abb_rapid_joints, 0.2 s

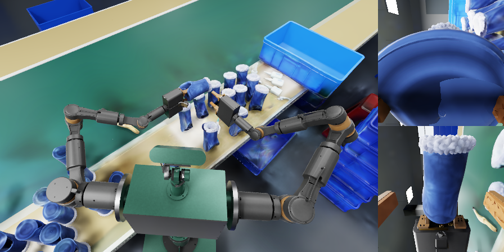R joints 21 58 125 111 -56 -55 65, 519 -129 292, 73 69 -1, 0 0 -100, 72. L joints -13 70 20 -106 20 41 -29, 543 -7 291, 68 -73 0, 0 0 -100, 53. Camera -195 -38 1101, 55 2 -83, 6 -100 2
T_ROB_R: MoveAbsJ [20.6,57.8,124.6,111.1,-55.5,-55.3,65.1], vmax, fine, tool0;
T_ROB_R: g_MoveTo 72.0;
T_ROB_L: MoveAbsJ [-12.7,70.1,19.7,-105.6,20.1,41.0,-28.5], vmax, fine, tool0;
T_ROB_L: g_MoveTo 53.4;

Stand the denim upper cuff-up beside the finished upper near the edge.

T_ROB_R: MoveAbsJ [20.4,59.2,125.5,109.4,-54.3,-54.2,65.3], vmax, fine, tool0;
T_ROB_L: g_MoveTo 30.1;
